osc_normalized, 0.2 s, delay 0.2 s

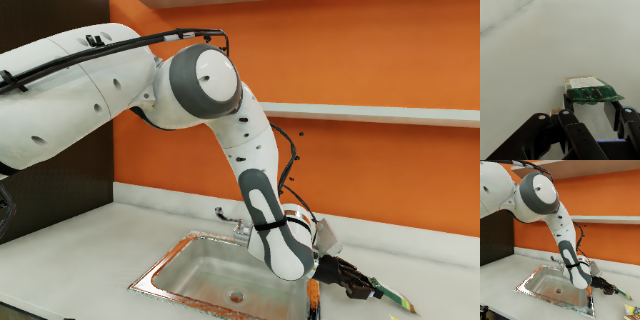R 535 -556 40, 17 -94 -30, -98 -18 0, 37. Camera -94 -351 441, 95 27 -16, 28 -96 6

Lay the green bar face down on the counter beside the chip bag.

[0.001, 0.003, 0.002, 0.000, 0.000, 0.000, 0.99]
